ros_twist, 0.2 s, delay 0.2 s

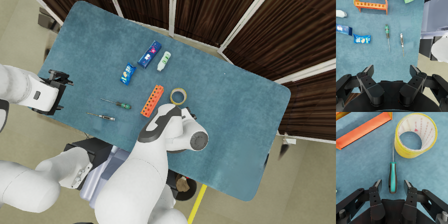R 430 -192 38, 17 19 -97, 78 -63 2, 52. L 337 253 324, 3 1 -100, -100 1 -3, 85. Camera 399 -120 888, 5 1 -100, 39 -92 1

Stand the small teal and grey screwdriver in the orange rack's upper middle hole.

right_twist: {linear: {x: 0.000, y: 0.005, z: -0.011}, angular: {x: 0.00, y: 0.00, z: 0.00}}
right_gripper: {position: 0.052}
left_twist: {linear: {x: 0.000, y: 0.000, z: 0.000}, angular: {x: 0.00, y: 0.00, z: 0.00}}
left_gripper: {position: 0.085}
